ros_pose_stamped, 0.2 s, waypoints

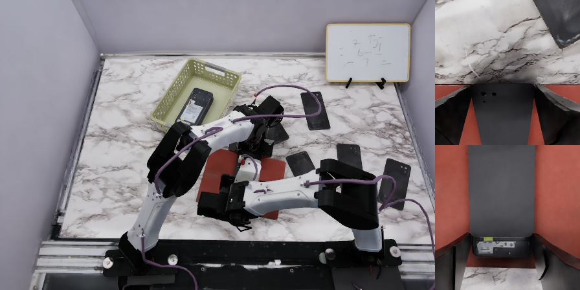R 176 14 24, 69 -17 -70, -24 -97 0, 75. L 329 -24 21, 34 -9 -94, -23 -97 1, 75. Camera -155 76 940, 49 0 -87, -3 -100 -2
right_pose: {position: {x: 0.1761, y: 0.0141, z: 0.0243}, orientation: {x: 0.915, y: -0.112, z: 0.384, w: 0.046}}
right_gripper: {position: 0.0755}
left_pose: {position: {x: 0.3289, y: -0.0237, z: 0.0213}, orientation: {x: 0.978, y: -0.114, z: 0.176, w: 0.024}}
left_gripper: {position: 0.0754}

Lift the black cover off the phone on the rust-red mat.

right_gripper: {position: 0.0613}
left_pose: {position: {x: 0.3318, y: -0.0246, z: 0.0272}, orientation: {x: 0.977, y: -0.114, z: 0.176, w: 0.025}}
left_gripper: {position: 0.0619}
